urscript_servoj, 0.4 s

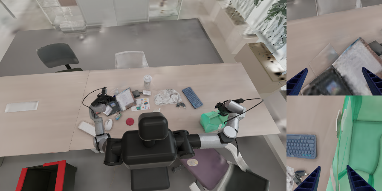R joints 5 -90 -7 -58 -100 66 -57, 286 -695 214, 31 -15 -94, -90 -36 -24, 50. L joints -22 31 18 -104 43 71 105, 541 326 237, 80 -21 -57, -26 -97 -1, 103. Camera -103 33 1374, 47 -3 -88, -9 -100 -1
servoj([0.0900, -1.5634, -0.1250, -1.0156, -1.7489, 1.1491, -0.9907]) # right
rq_move(132) # right
servoj([-0.3901, 0.5416, 0.3188, -1.8108, 0.7422, 1.2306, 1.8287]) # left
rq_move(0) # left

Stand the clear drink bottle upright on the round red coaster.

servoj([0.4784, -1.6112, -0.5417, -1.1552, -1.7840, 1.2246, -0.9373]) # right
rq_move(130) # right
